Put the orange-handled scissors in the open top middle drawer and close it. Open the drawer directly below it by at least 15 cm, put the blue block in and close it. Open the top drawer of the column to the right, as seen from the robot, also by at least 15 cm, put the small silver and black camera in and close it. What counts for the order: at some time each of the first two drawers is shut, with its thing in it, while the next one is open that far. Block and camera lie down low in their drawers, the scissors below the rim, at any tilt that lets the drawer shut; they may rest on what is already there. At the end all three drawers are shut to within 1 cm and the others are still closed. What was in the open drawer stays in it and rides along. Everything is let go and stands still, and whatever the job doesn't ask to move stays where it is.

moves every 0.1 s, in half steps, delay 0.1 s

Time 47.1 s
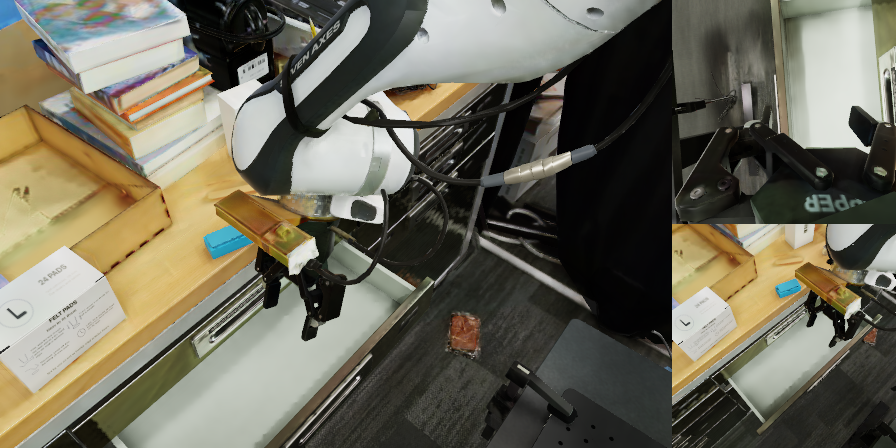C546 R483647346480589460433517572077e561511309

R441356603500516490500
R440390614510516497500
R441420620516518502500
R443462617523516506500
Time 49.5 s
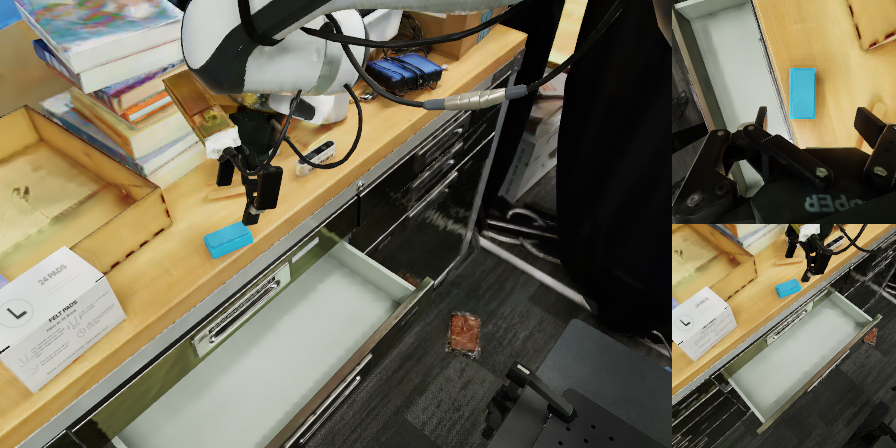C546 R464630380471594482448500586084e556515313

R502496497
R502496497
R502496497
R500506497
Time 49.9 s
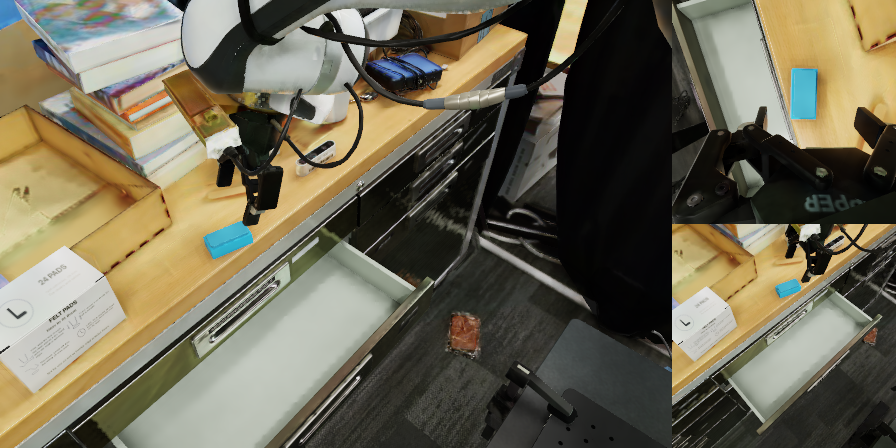C546 R464630379471594482448501585084e556515313

R496516495
R490540490500500500485
R482564487500500500485
R481576489500500500486
R477580494
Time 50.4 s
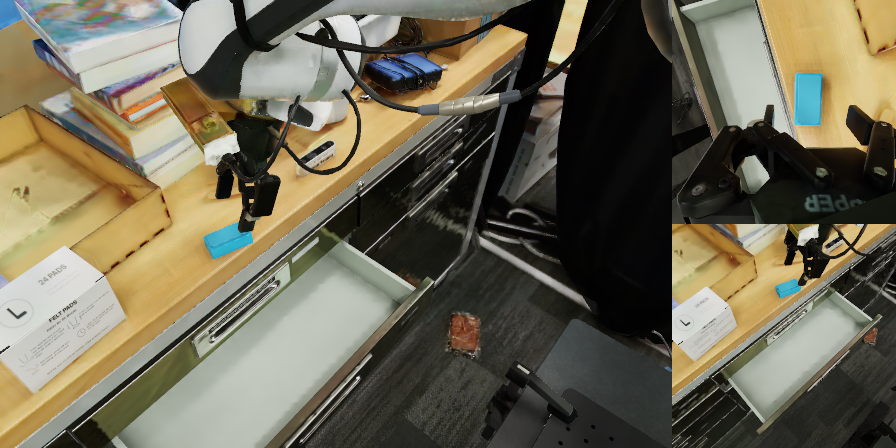C546 R463633377471594480447502585070e555516314

R478568499
R480554503506502502500
R483534507506502502500
R484520508506502502500
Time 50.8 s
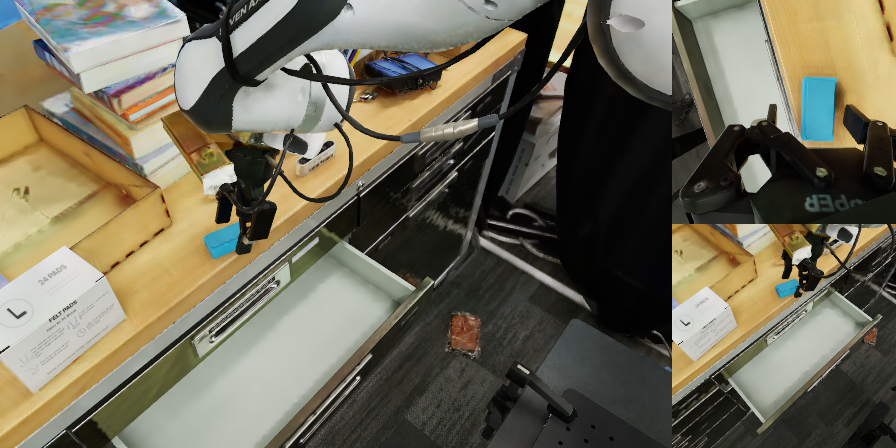C546 R462642375472594479447503585066e551519315

R486512509506502502460
R487508511506502502460
R489510509506502502460
R490510510506502502460
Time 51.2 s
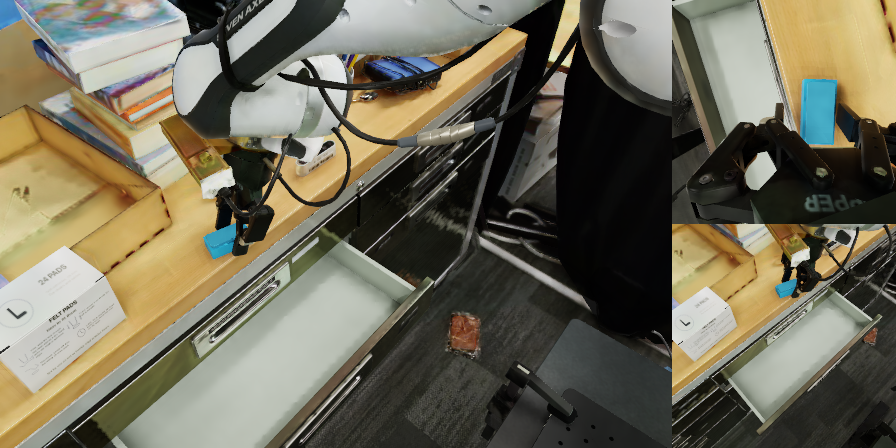C546 R461642376472594480447503585049e550519316

R493512507503502502460
R495510504502502501465
R502502504500502500469
R505496504500500500469
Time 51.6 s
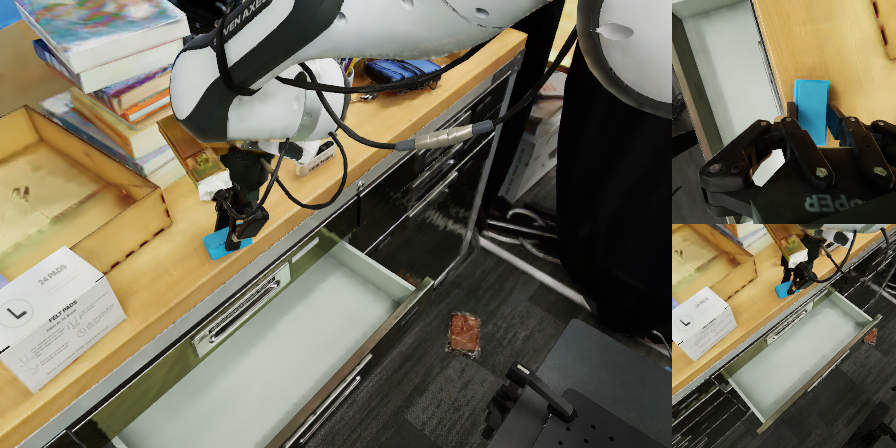C546 R460642376471594482447500585031e550520316

R508476506500500500469
R508456506
R509436504
R513420502
R520424497
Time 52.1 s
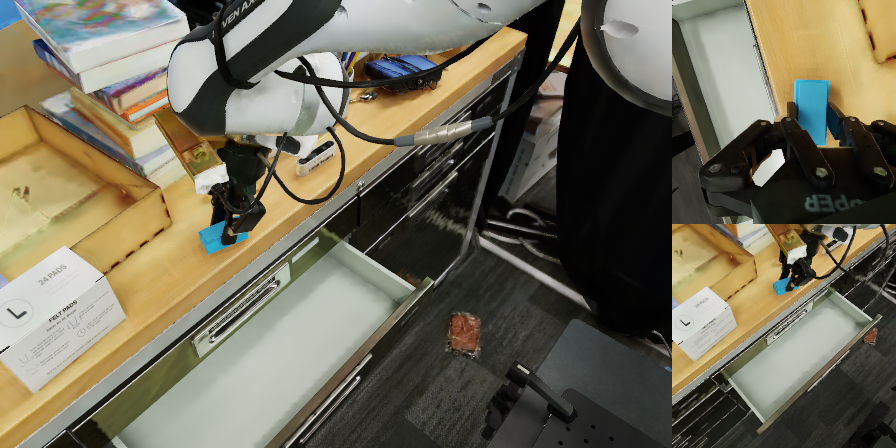C546 R458639378469594483447498585031e551519315

R522434494496502495490
R524454490496502495490
R524472490496500492490
R524482490496500492490
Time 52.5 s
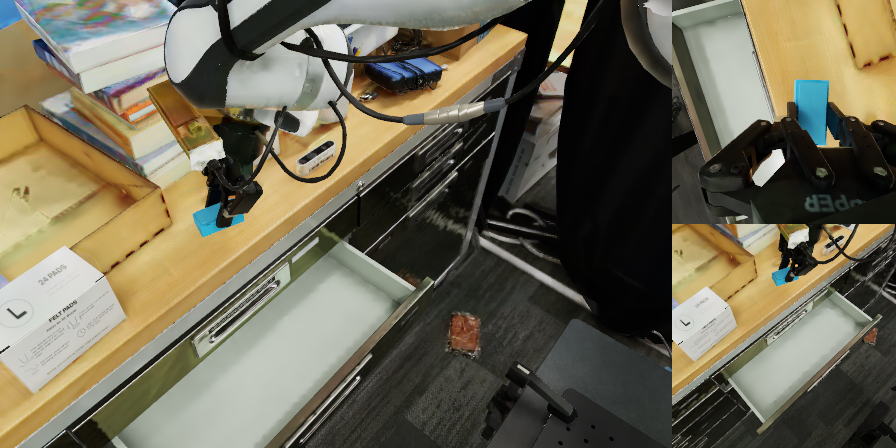C546 R458632378468593483448497585031e553517314

R524488490496500492490
R521486491497500493490
R521486491497500493490
R517486493
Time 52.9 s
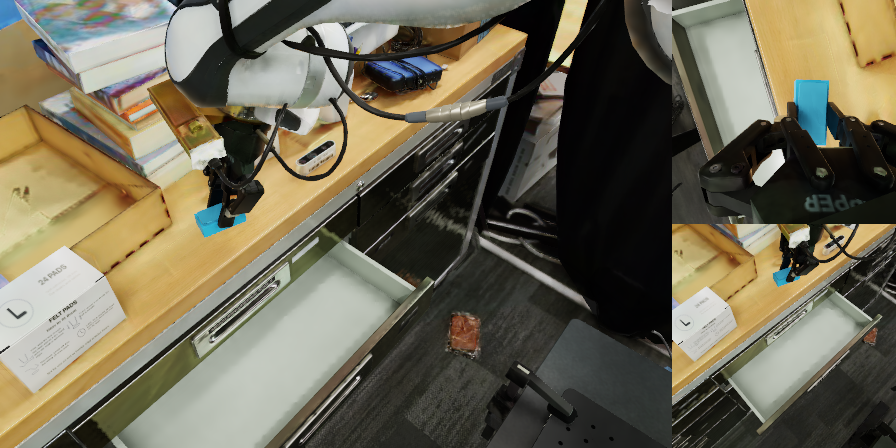C546 R459632378469594483447498585031e554516313

R512486494
R507492493
R504498495
R504504495
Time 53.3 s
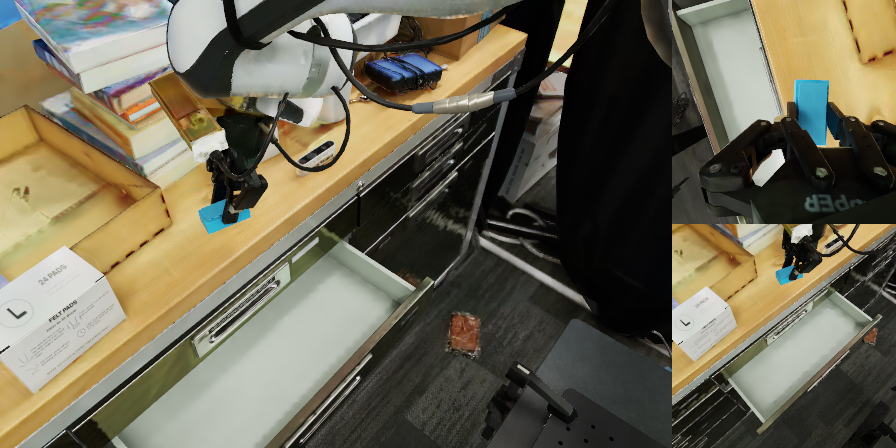C546 R460629378471594482447500585031e555515313

R502506497
R503504500
hold
hold
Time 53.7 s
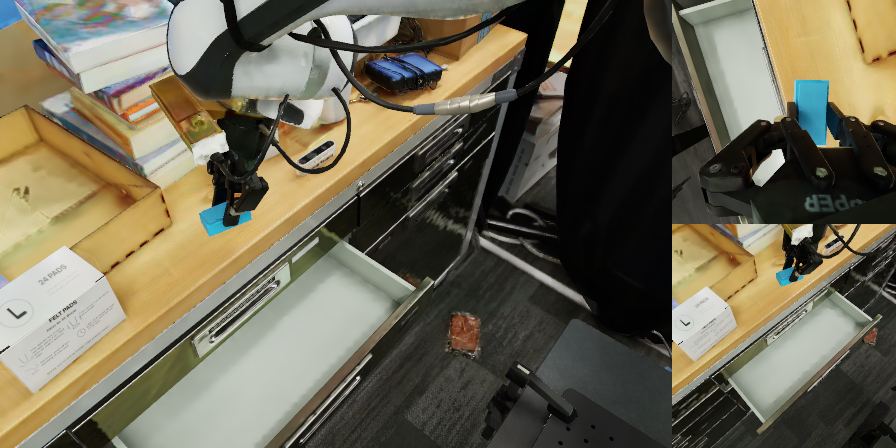C546 R461630377471594482447501585031e555515313

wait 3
R508500499
R518500496500496500490
R545498486500488500490
R570494479502480501490
R595496470500474503490
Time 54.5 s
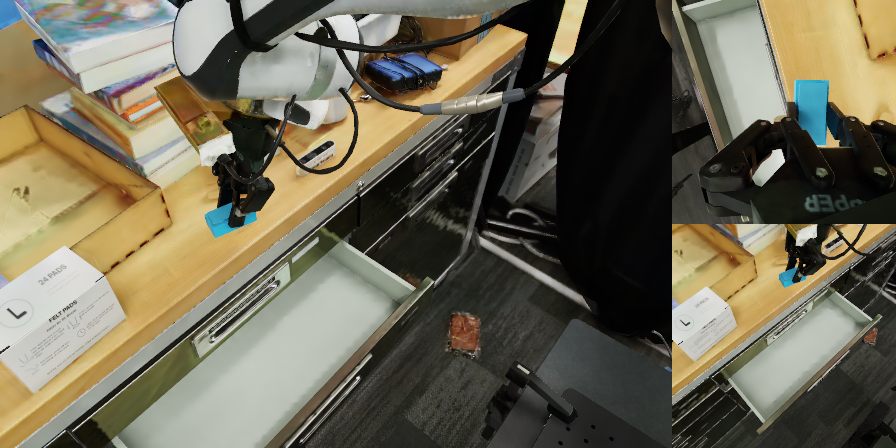C546 R464630376472594481446501584031e557514312

R615496464499470502490
R619526465499470502490
R615556470499470502490
R598602480499474502490
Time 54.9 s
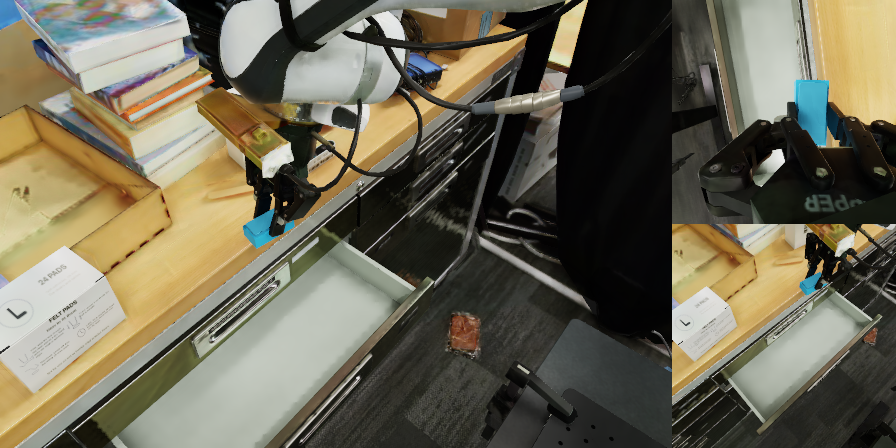C546 R479632372475594478435501576031e563511309

R579638493500478503490
R555666505499486504490
R537686517499490504490
R523696526500494503490
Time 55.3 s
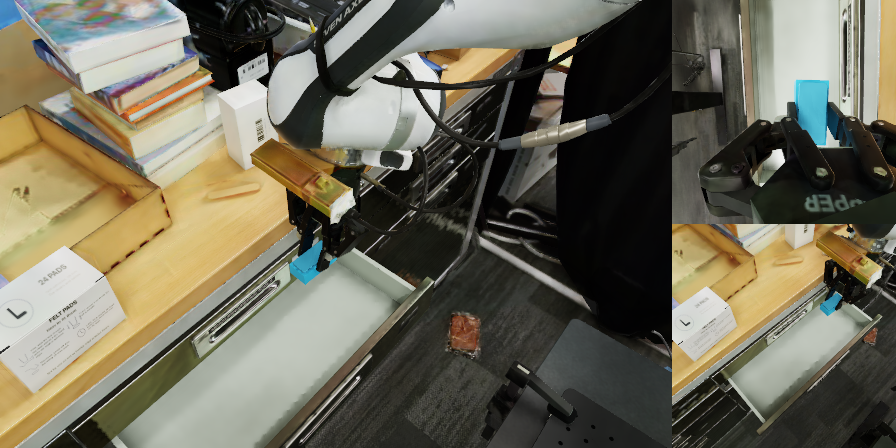C546 R492649369478594475428502569031e562512312

R515702531500494503490
R508698533500494503490
R503694537501496506490
R495674538501498506490e449624604
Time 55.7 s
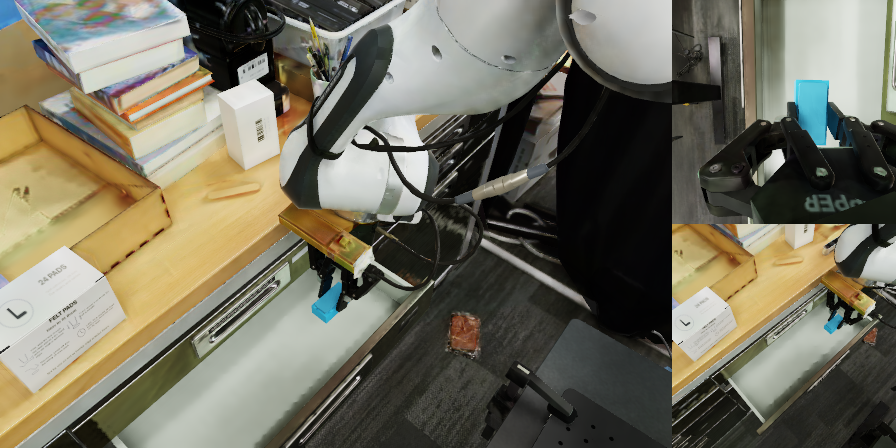C546 R499676370480594474426503567031e551523323

R490654535501498506490e464618595
R483622530500500507490
R478596526500500507490
R476572522501502508490
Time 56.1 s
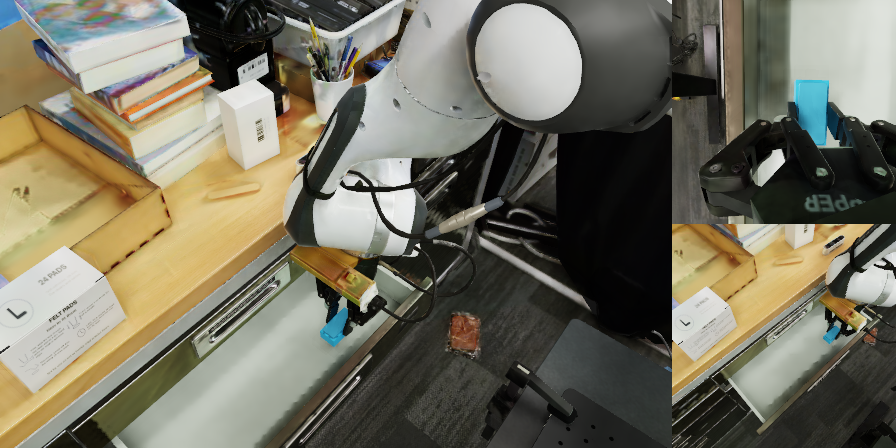C546 R501696372481595474425503566031e545536333

R476558520501502508490
R477544515501502508490
R479532515500502507490
R482524514500502507517
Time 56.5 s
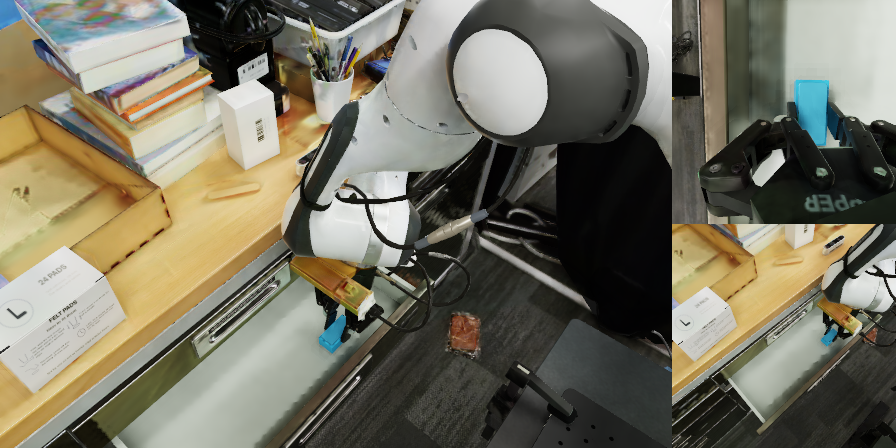C546 R500702373481595474424503565031e544542336

R484520515500502507517
R485518514500502507517
R486520512500502507510
R489520509
